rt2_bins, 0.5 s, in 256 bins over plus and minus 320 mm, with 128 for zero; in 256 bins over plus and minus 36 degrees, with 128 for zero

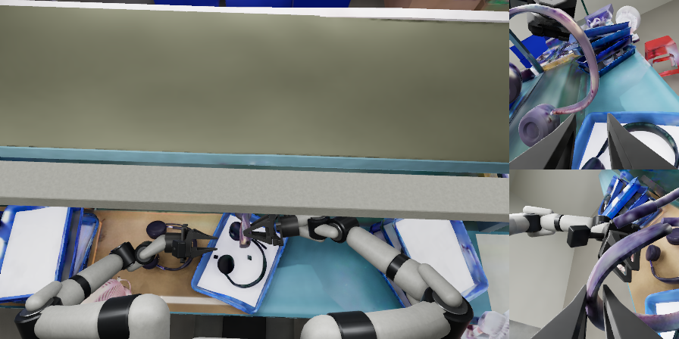R 319 -14 332, -12 99 -11, 61 -1 -79, 13. L 306 84 245, 2 -99 -10, -92 2 -39, 27. Camera 61 -23 1298, 42 -1 -91, 2 -100 1

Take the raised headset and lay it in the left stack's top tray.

0 128 128 128 128 129 128 255 128 128 128 128 128 128 175
